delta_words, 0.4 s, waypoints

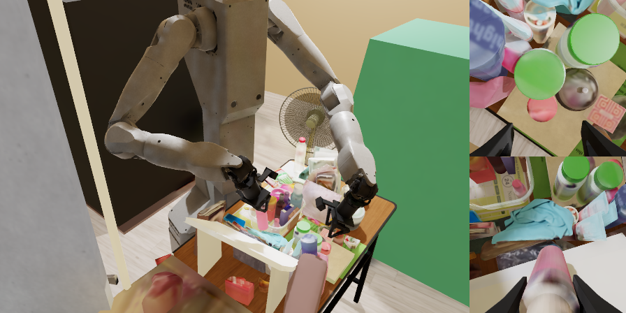R 88 875 975, 35 91 22, 64 -6 -77, 38. L 338 985 982, -40 92 4, 8 0 100, 57. Base. Camera 1165, 0 57 83, 100 0 0

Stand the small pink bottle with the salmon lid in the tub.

R down 1 away 1 tipaway 0 close 11 L left 2 down 10 near 6 open 1 B500500500
